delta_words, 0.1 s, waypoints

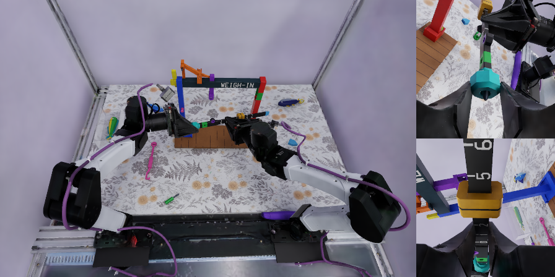R 92 660 536, -31 24 92, 0 97 -25, 16. L -35 650 499, 96 9 28, 28 -55 -79, 33. Camera 899, 2 82 57, 100 -2 0

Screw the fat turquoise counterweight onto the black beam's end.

R left 1 up 3 tipaway 1 tipleft 1 close 16 L up 6 away 2 tipaway 19 cw 1 tipleft 6 close 33
